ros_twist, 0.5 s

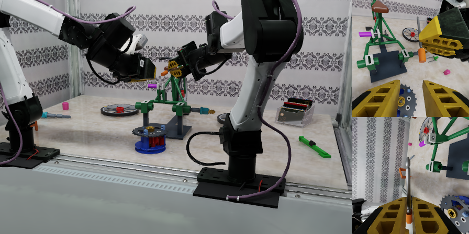R 229 -59 227, 32 87 -37, 10 -42 -90, 4. L 160 -9 212, 79 -42 -45, -34 -91 25, 27. Camera -865 -412 398, 92 29 -27, 30 -95 1

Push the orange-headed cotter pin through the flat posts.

right_twist: {linear: {x: -0.001, y: 0.000, z: 0.001}, angular: {x: 0.00, y: -0.01, z: 0.01}}
right_gripper: {position: 0.000}
left_twist: {linear: {x: 0.001, y: -0.002, z: 0.000}, angular: {x: 0.01, y: -0.01, z: 0.00}}
left_gripper: {position: 0.027}
